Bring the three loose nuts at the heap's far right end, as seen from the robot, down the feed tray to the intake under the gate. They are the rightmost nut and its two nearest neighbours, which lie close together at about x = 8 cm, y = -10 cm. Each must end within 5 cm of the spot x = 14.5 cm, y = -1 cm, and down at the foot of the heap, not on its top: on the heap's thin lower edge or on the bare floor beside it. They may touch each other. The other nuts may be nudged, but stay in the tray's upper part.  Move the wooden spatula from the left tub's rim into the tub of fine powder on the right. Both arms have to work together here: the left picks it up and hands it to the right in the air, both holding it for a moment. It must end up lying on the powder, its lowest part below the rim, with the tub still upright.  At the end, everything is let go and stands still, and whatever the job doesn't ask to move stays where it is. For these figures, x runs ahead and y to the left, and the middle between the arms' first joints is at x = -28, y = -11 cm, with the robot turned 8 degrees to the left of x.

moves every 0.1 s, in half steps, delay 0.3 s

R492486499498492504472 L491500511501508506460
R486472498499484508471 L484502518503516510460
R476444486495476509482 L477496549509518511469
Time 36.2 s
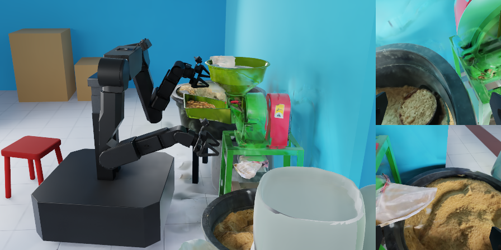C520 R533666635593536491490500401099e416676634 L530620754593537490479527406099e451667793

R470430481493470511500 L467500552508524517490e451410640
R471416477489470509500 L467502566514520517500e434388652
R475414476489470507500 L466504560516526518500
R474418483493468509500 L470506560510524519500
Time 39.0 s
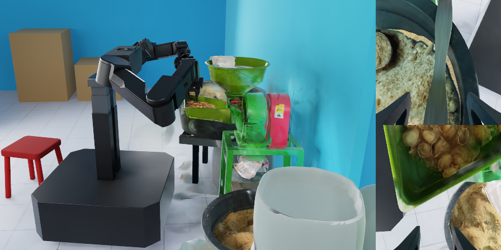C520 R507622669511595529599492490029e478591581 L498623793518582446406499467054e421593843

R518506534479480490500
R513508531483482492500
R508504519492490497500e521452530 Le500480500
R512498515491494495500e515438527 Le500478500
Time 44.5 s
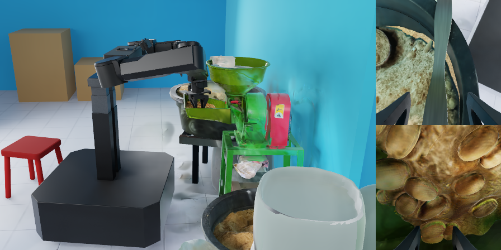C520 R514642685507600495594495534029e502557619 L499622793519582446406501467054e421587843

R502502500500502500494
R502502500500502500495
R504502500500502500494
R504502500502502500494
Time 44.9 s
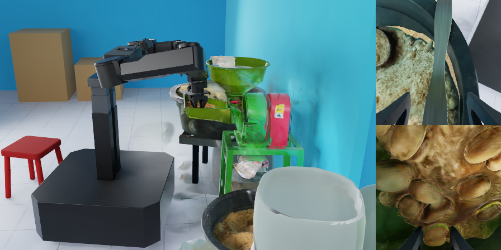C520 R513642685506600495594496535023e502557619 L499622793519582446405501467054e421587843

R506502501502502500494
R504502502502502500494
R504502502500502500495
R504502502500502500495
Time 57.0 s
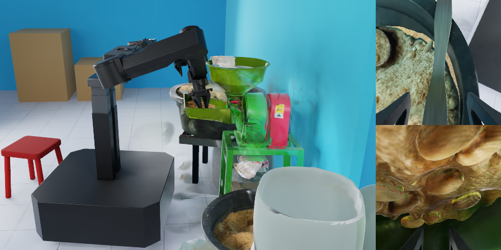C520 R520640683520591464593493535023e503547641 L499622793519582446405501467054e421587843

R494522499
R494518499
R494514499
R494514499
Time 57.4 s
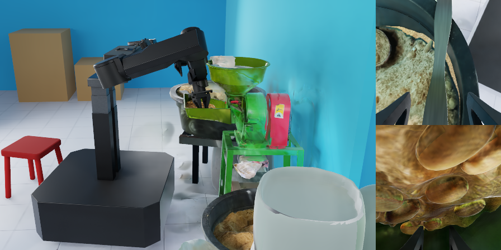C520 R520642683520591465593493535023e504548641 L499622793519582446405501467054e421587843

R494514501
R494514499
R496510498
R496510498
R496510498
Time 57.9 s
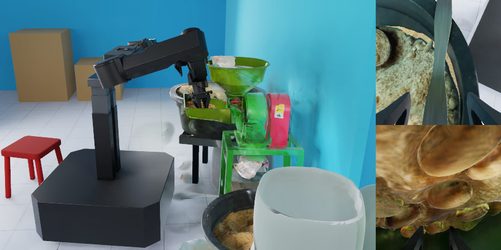C520 R519642683520591464593493535023e504548641 L499622793519582446406501467054e421587843

R496510498
R496510498
R496510498
R496510498
R494508499498500504496
R492508497
R492508497498500502495
R489508495
R487508495498500504495
R490506497500500504494
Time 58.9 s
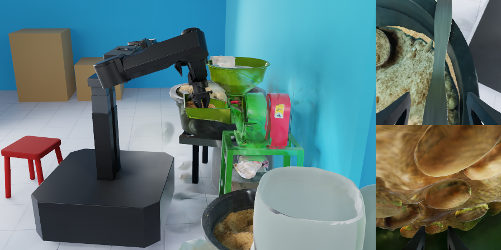C520 R520642683520591464593493535019e504548641 L499622793519582446406501467054e421587843

R492504499500500502494
R494502501500500502495
R494502499500498502495
R494502501500500502495
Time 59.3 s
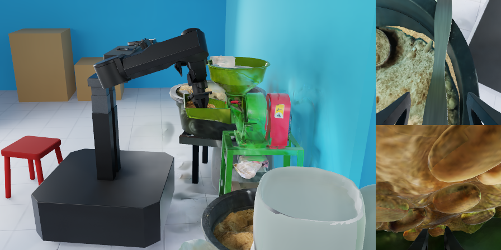C520 R519643683520591464593494535014e504549641 L499622793519582446406501467054e421587843

R494502501500500502507
R496494500
R498486502
R505472506500500498500
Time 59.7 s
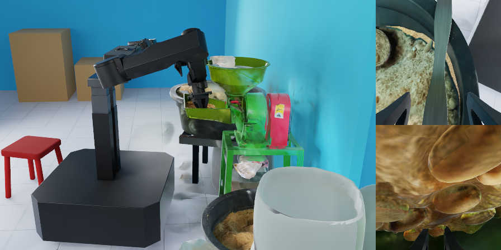C520 R519643683520591464594494535014e504549641 L499622793519582446406501467054e421587843

R511460507501500494500
R513466507501500492500
R513474507501500494500
R510484503
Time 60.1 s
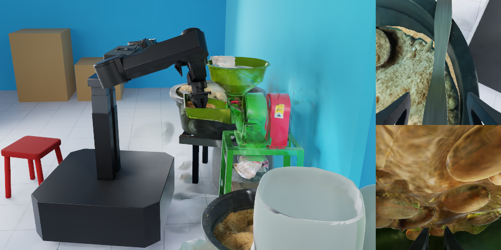C520 R517642683517591463594496535014e504548641 L499622793519582446406501467054e421587843

R512486503
R512486503
R512486503
R510486503
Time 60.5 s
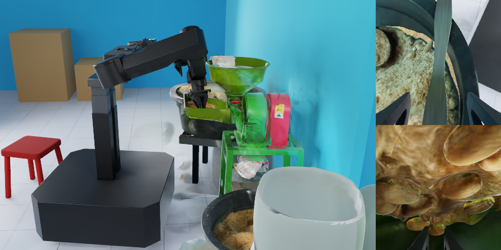C520 R517640683518591464593496535014e503546641 L499622793519582446405501467054e421587843

R508490501
R504496500
R504498500
hold
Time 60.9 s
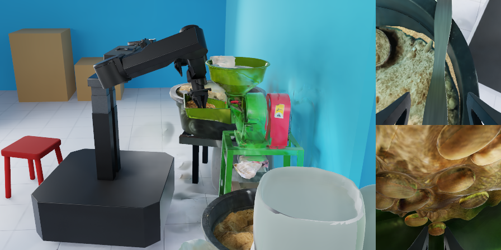C520 R518639683519591464593494536014e503546641 L499622793519582446405501467054e421587843

R504498500
hold
hold
hold
hold
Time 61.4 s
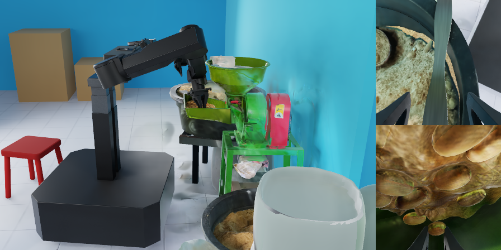C520 R518639683520591464593494535014e502545639 L499622793519582446405501467054e421587843

R502500504510500497500
R507498507517498494500
R507498507525498491500
R503502512531496491500
R501504514533496490500
R500510514531496491500
R502516520529494491500e508560441
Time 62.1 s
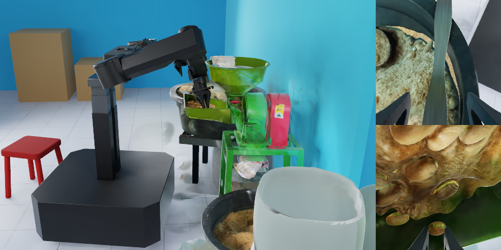C520 R523636686528594480592479533014e501546632 L499622793519582446405501467054e421587843

R509518523527494489500e510566447
R517524528529496487500
R523522528524494481500
R523524528519494486500
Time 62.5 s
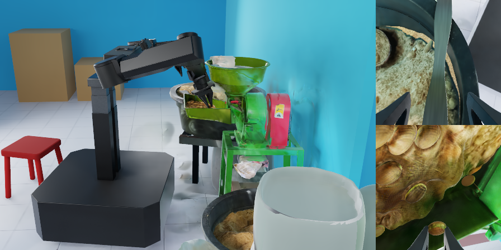C520 R528636689540592502588462529014e501552622 L499622793519582446405501467054e421587843

R521532524513496491500
R524536520509498491500
R524540516505500493500
R518542514
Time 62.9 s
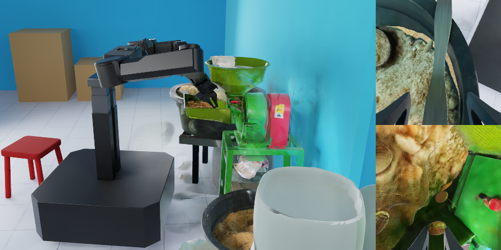C520 R536638695553583516580445525014e503561619 L499622793519582446405501467054e421587843

R510544515e515544512
R501534512e513536507
R493524511
R493510509502498500514
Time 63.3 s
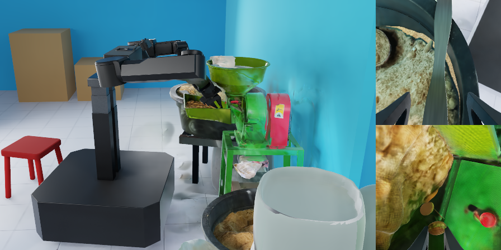C520 R541643695556581517577441524014e504565619 L499622793519582446405501467054e421587843

R495506509502498500507
R491508507
R489510509
R491510507
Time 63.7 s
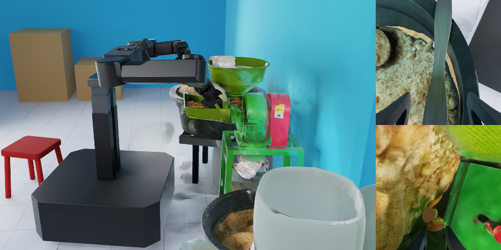C520 R541644696556581517578441523023e505568619 L499622793519582446405501467054e421587843

R493508507
R494504505
R496492502
R496484498500498498500
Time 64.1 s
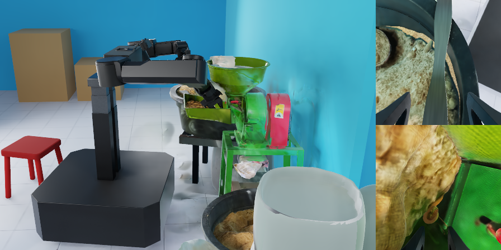C520 R541645696555581517578442523021e505569619 L499622793519582446405501467054e421587843

R489470495
R483458488
R472452479494502505500
R465454470489504509500
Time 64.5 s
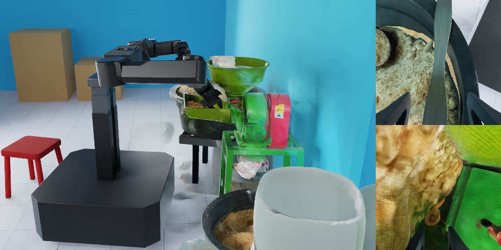C520 R539645697555582518578442524021e505568619 L499622793519582446405501467054e421587843

R459464470483502514517
R452472469480500520517
R458482468478500522512
R465486472476500523500e491466511
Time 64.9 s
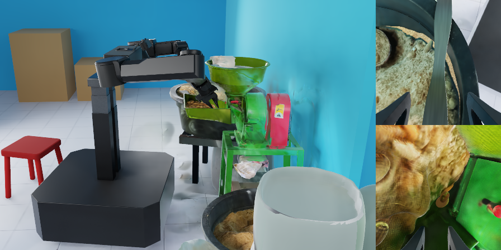C520 R530638692545589509585455527031e502561618 L499622793519582446405501467054e421587843

R469492473476500523500
R476496478478500520500
R494494483485502510500
R498496484485502508500e495466529
